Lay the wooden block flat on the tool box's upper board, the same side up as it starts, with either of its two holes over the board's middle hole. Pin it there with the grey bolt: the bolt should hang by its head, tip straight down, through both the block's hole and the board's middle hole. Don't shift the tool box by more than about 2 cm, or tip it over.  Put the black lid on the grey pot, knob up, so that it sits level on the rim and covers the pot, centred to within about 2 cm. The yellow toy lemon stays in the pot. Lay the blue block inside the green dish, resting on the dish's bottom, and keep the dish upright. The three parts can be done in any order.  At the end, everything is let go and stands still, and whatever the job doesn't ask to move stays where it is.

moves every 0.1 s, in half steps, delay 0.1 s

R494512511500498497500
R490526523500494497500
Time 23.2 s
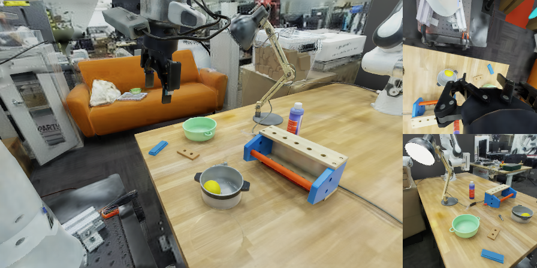C530 R467542378476597509442478579088e407431292

R480552545499488494493
R474576563499484492493
R464600583499478489489
R456618597497476488495
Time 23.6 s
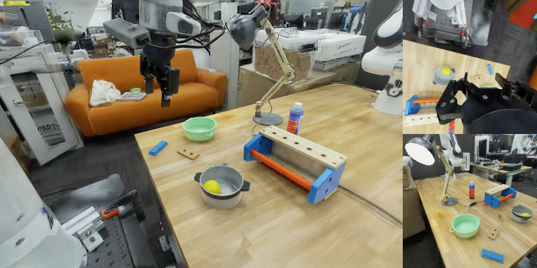C530 R464549385480598507435481574079e411430298

R454626606497474488490
R453630610497474488494
R456630613497474488488
R461628616497474488493
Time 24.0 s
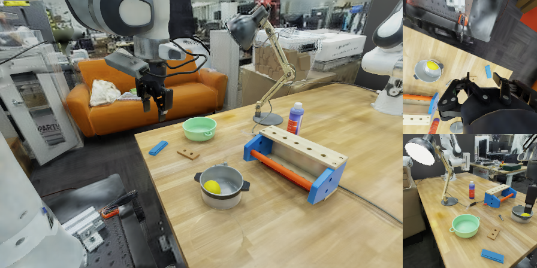C530 R456567399487599504424488564068e421430314

R462630618497474488489
R461630619497474488495
R465624612497478488500
R468618604497480490500
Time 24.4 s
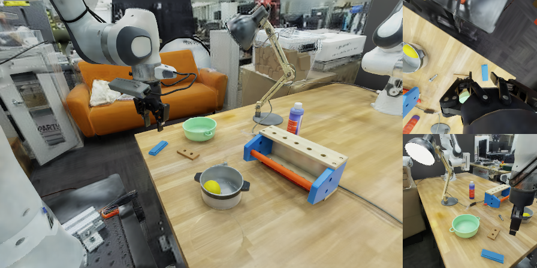C530 R450585414495600501414495551057e432437334

R477600586499484492500
R486586570499488492500
R498564549500492493500
R503546532499494494500
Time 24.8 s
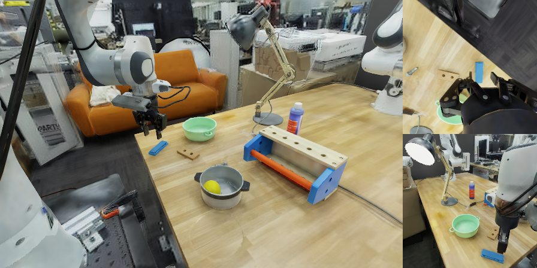C530 R445598424498600500410498544057e437445348

R508526519
R509512512
R510504507
R508500506
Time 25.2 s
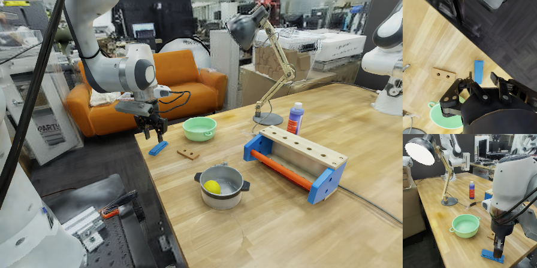C530 R445602426498600499409499542057e438448353

R506500505
R505500504
R503500502
hold
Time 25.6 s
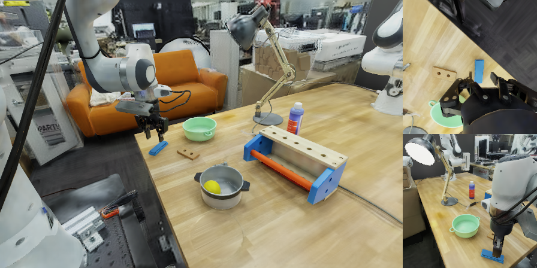C530 R446602426499600500409500542057e438448353

hold
hold
hold
R500512503
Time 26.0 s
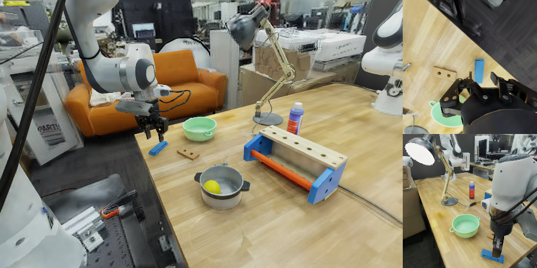C530 R446602427500600500410500543057e438449353

R500524507
R498540509
R498554509
R498558506
R500556503
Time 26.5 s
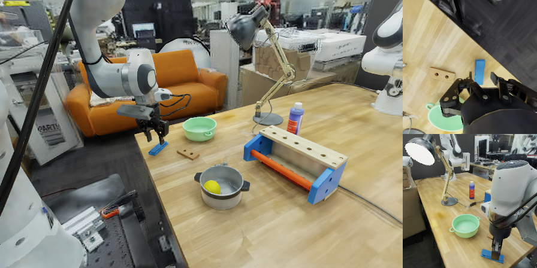C530 R446608427500600500410500543057e438452357

R499542502
R500528500
R500512500500500500494
R500502500500500500494
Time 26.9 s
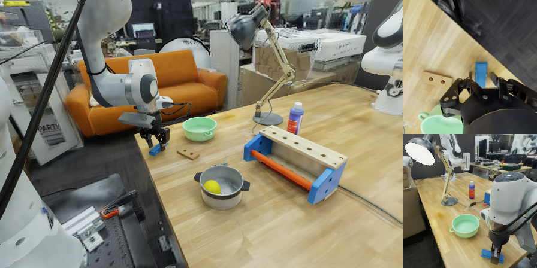C530 R446614427500600500410500543056e439456360

R500498500501500498489
R500496500501500498493
R500496500500500500495
hold
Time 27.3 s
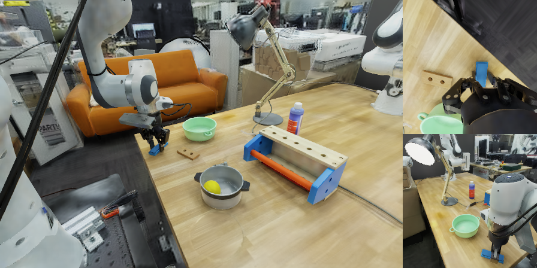C530 R446614427500600500410500543044e439456361

R500496497
R500496497
R500496497
R500496497
R500496497
R500496497
R500496497500500500460
R500496497500500500460
R500496497500500500460
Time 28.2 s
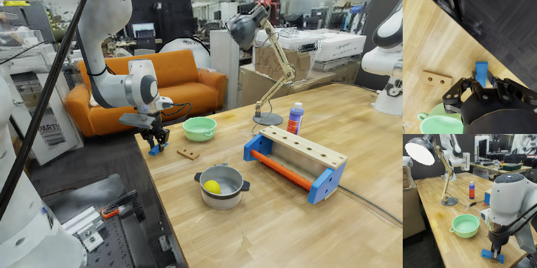C530 R446614427500600500410500543032e439456361

R500496497500500500468
R500498497500500500469
R498498496500500500469
R498498496500500500469
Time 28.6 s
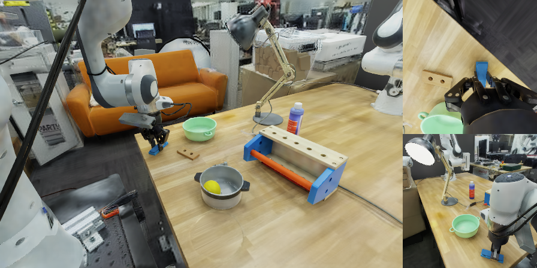C530 R446613427500600500410500543031e439456360

R498500496
hold
hold
hold
hold
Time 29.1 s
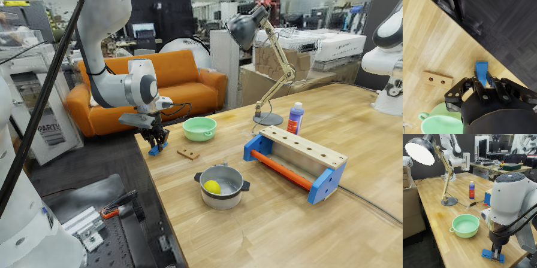C530 R446613427500600500410500543031e439455359

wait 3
R499482502
R500462503
R508426506500504500490
R517396508499508502490
R551380522496514502490
R583374536496516502490
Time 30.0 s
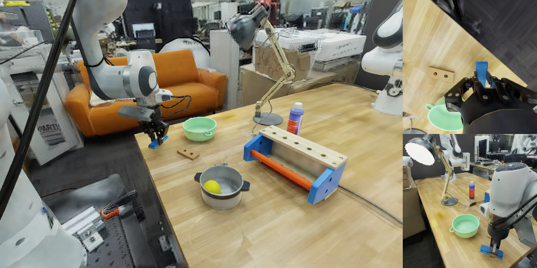C530 R448602430500600502411500547031e438451355

R616398556496516502490
R633424573496516502490
R641460586496516502490
R645486594496516505490
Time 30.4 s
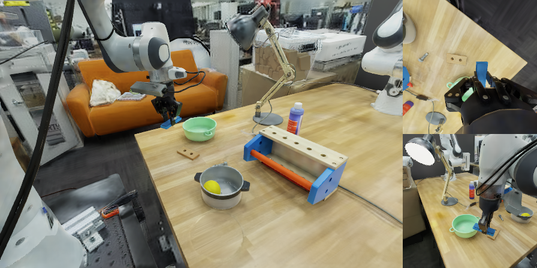C530 R467585437502600502417501555031e441447350

R635518594496516505490
R626542592495514506490
R594568575495510506490
R566584561496508505490
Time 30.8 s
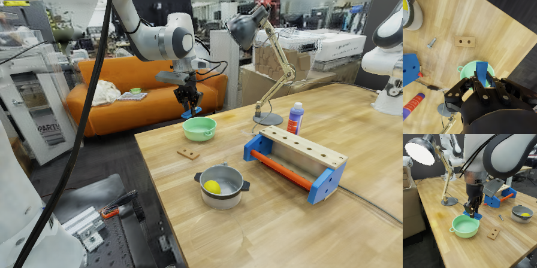C530 R486584448502600502422501563031e447454354

R535582542496504505490
R516572528496504505490
R509548522
R507530518
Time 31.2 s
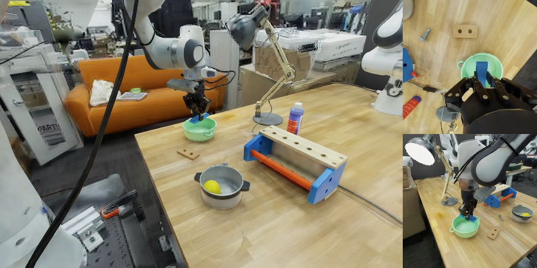C530 R489594451500600501423500564031e451461360

R506518515
R506516512
R504516511
R504516508
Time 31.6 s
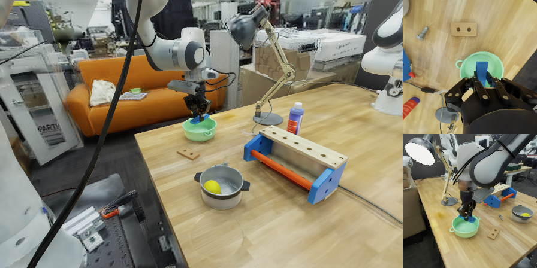C530 R490594452500600501424499565031e452463361

R502514504
R502510501
hold
hold
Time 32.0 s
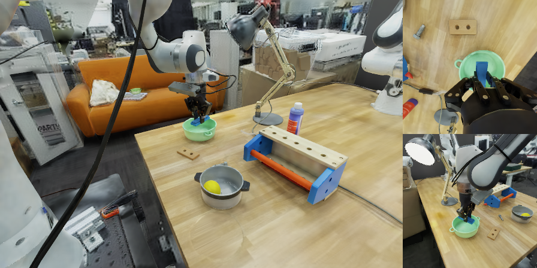C530 R490596453500600500424500565031e452465362

R500494497
R500494497
R498496496
R498496496
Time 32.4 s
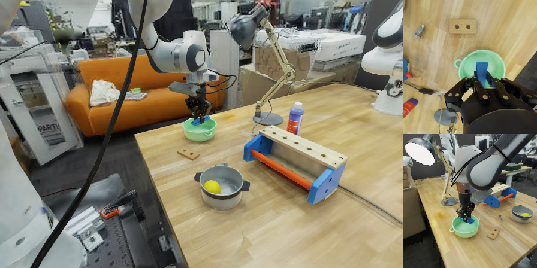C530 R490596453500600500424500565031e452465362

R498496496
R498496496
R498496496
R498496496
R498496496
R498496496
R498498496
R498498496
R498500496
hold
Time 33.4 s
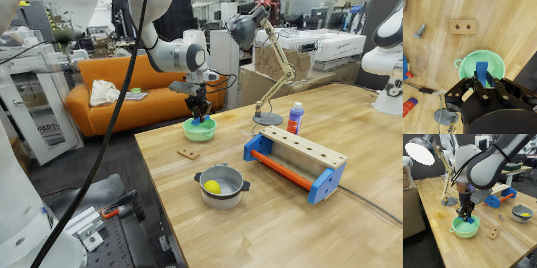C530 R490596453500600500424500565031e452465362

hold
hold
hold
hold
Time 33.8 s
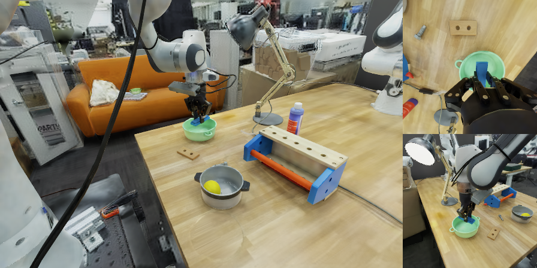C530 R490596453500600500424500565031e452465363

hold
R500510507
R498520516
R498546519
R499574522
R501586521
R506588525
R509574527
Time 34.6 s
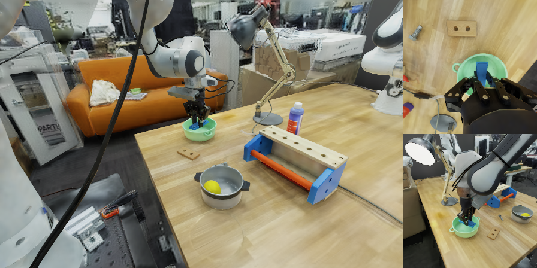C530 R488604452499600498423500564031e452468364

R514558528
R514540528
R514530528
R510524526
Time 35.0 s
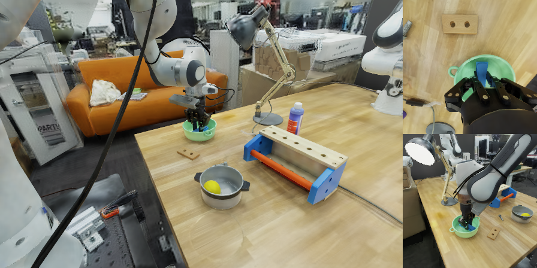C530 R489609452498600498424500565031e453472366

R510522526
R505522519504500495521
R503520512502500497521
R503520512504500498521
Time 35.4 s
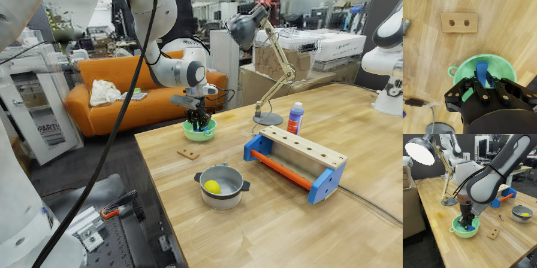C530 R488610452499600498423500564038e453473367

R506518512504500498514
R506518512504502498505
R506518512
R506518512
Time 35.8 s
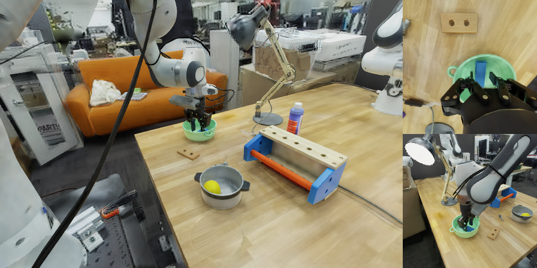C530 R488610452499600498423500564052e453473367

R506518512
R504518511
R504514508
R504508508
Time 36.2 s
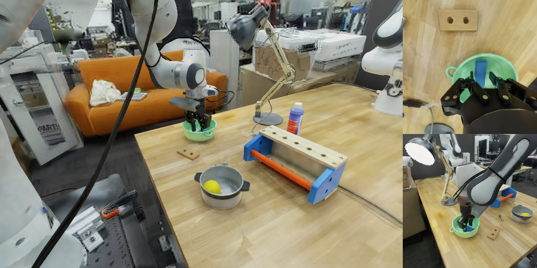C530 R489612453499600500423500564051e453474367

R504500508
R505496506
R502496504
hold
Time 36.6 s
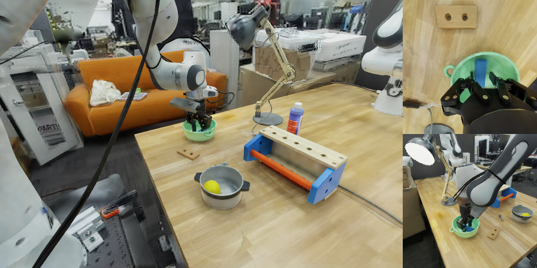C530 R489612454500600501424499565051e454475368

hold
R498500496
R498500496
hold
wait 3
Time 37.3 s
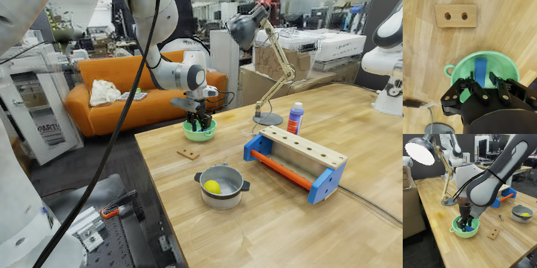C530 R489612454500600501424500565051e454475368

hold
R498480499
R498460499
R496430492500510500500
R494404485500518500500
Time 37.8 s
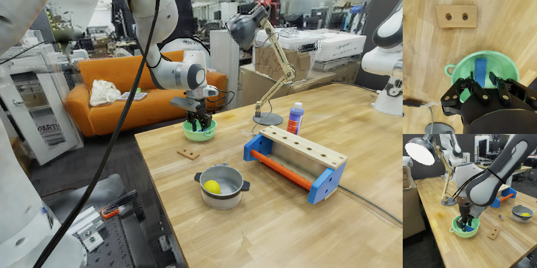C530 R490610455500600500425500566051e453473367

R485394463500544500500
R476396439499564502500
R467416412499580502507
R461434394499586502507
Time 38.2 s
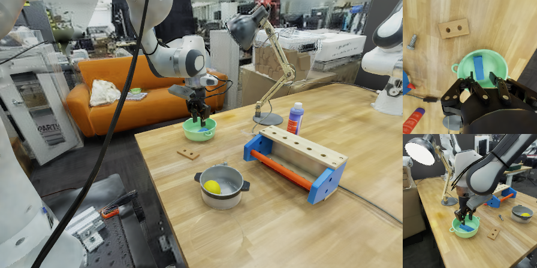C530 R489597452501600500444500583053e450464363

R458456384500590503507
R458468381502592501500
R459482383506592499505
R459490385506592499500
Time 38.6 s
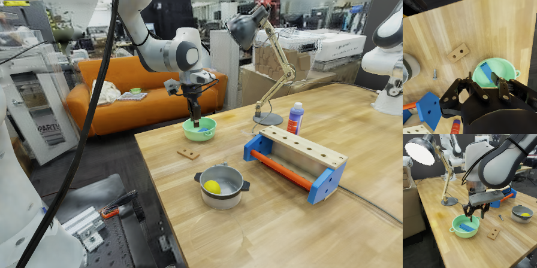C530 R485594437500600497487503599060e444455357

R461502389506594499505
R462510395507594498500
R470524414507586498500
R474534432507580498500
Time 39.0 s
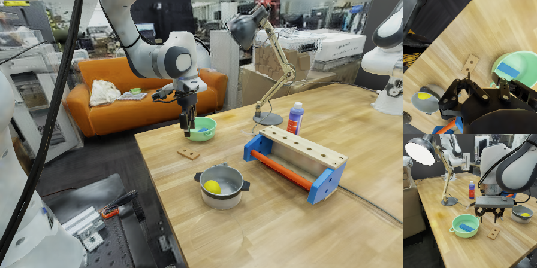C530 R480597423500600497532503595065e439450354

R483536457507566498500
R491536475507556498500
R500528490507542498500
R504524498507532498500
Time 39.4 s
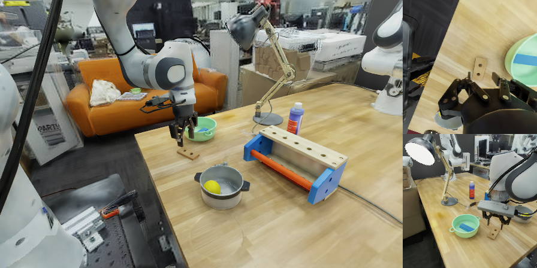C530 R477603417499600497558503581065e438450355

R507516500507520498500
R507508500505512496500
R506502502505506496500
R506498502505504496500
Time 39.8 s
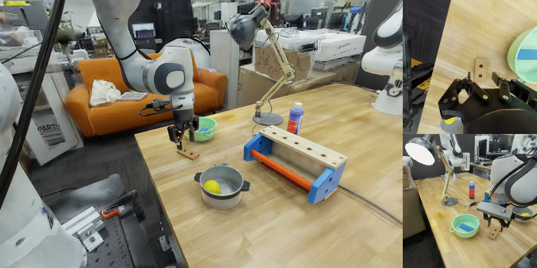C530 R478605417499600497564503577065e438451356

R505498504507504498500
R506498502506504499500
R506498499
R502500497
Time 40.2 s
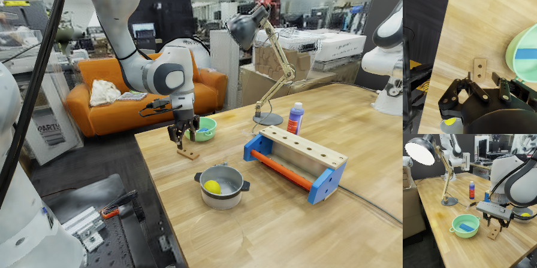C530 R478605418500600499566501575065e437451356

hold
hold
hold
hold
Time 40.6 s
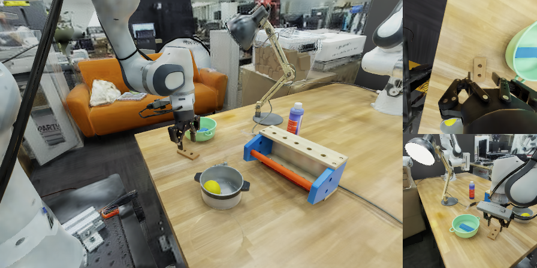C530 R478605417500600500566500575065e437451356

hold
hold
hold
hold
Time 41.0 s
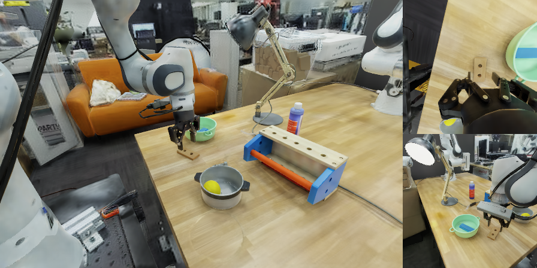C530 R478605417500600500565500576065e438452356

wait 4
R502506504
R504516505
R505532506
R505546506
R505554506
R504558508
R505548509
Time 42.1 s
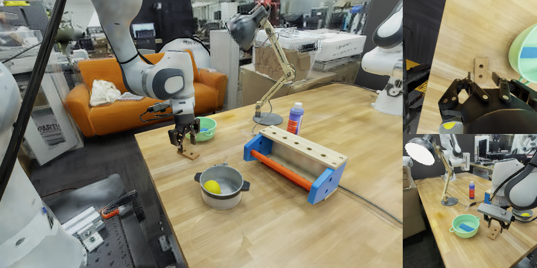C530 R478609416500600499565501576065e438453358

R505538509
R505526509500500500494
R504518511502500501494
R504514511502500501489
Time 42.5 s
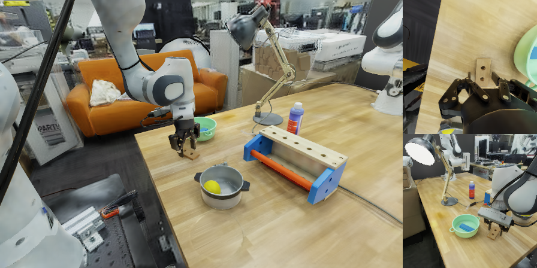C530 R478612416500600499565501576059e439456360

R504512511502500501494
R504512511
R504512511
R504512508
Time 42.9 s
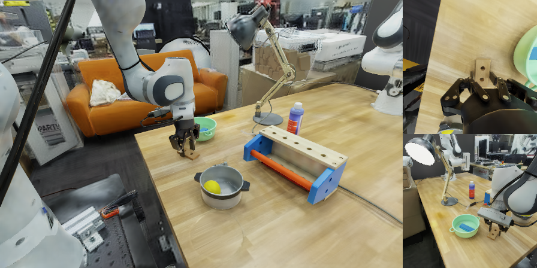C530 R478612417500600500565500576053e439456361

R504512505
R503508502
R502504501
hold
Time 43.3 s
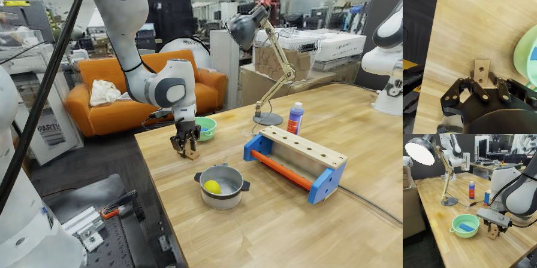C530 R479614417500600500565501576053e440457361

hold
R498496499500500500460
R498496499500500500460
R498496499500500500460
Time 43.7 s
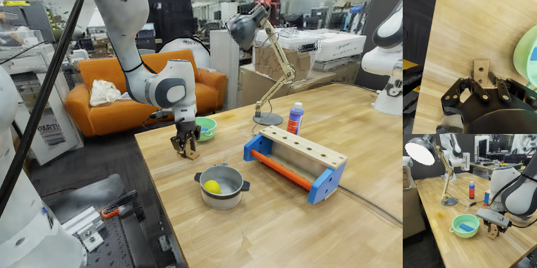C530 R479614418500600500565500576041e440458361

R496492495500500500460
R496494495500500500460
R496494495500500500460
R496494495500500500460
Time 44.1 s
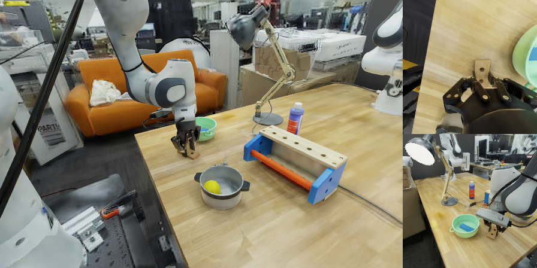C530 R479614418500600500565500576040e440457361

R496494495
R496494495
R496494495
R496494495
R496492495
R498492496
R497494498
R498496499
hold
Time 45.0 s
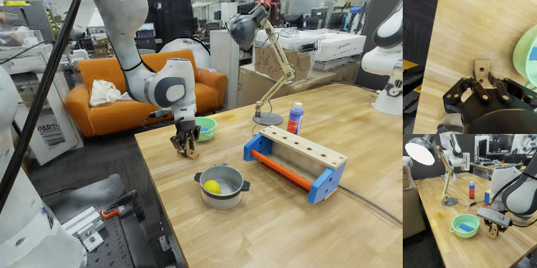C530 R479613417500600500565500576040e440457361

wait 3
R502482501
R502462501
R514424495498502499490
R524392486497506500490
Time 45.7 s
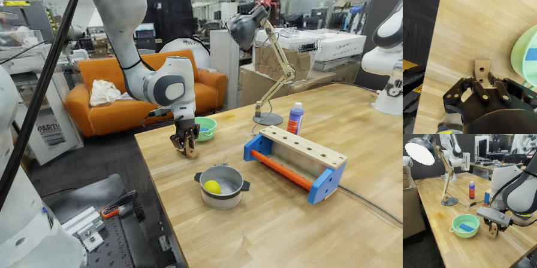C530 R479610418500600501565499576040e439454358

R560372465496510502490
R590366446496512502490
R623384428496514502490
R643406416496514502490
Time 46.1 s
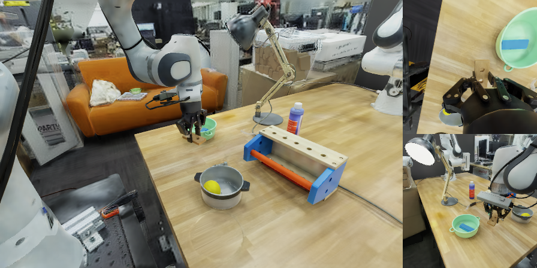C530 R490592415501600502569498573040e438446349

R654430412495514504490
R662448415493512502490
R665456423493512502490
R668458430493510502490
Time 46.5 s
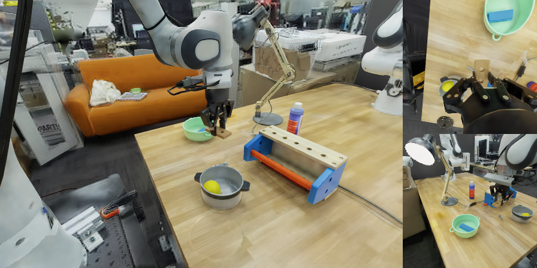C530 R514582401501600503574498567040e443443341

R670460434493510502490
R674466435493512502490
R678474436493512502490
R680480437495512504490
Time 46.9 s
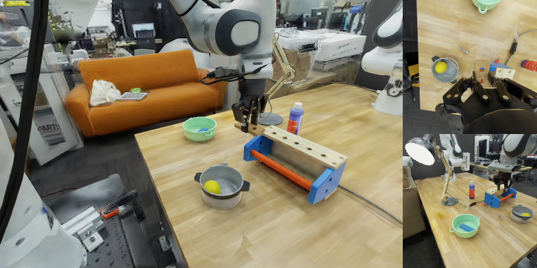C530 R537574390502600503578497562040e451444339

R670496444495510504490
R657510450494510505490
R628534465494508505490
R601552477494506505490
